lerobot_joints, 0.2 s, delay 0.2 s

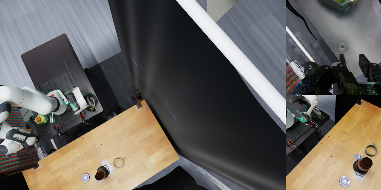R joints -64 3 7 -164 -9 155 -16, 150 -253 47, -19 14 -97, 55 84 1, 30. Camera 535 555 1539, -19 10 -98, 46 89 0
{"j1.pos": -64.0, "j2.pos": 3.4, "j3.pos": 6.8, "j4.pos": -163.6, "j5.pos": -8.9, "j6.pos": 154.5, "j7.pos": -16.4, "grip.pos": 34}

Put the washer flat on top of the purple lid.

{"j1.pos": -64.3, "j2.pos": 4.7, "j3.pos": 5.9, "j4.pos": -161.8, "j5.pos": -11.3, "j6.pos": 153.2, "j7.pos": -16.4, "grip.pos": 34}
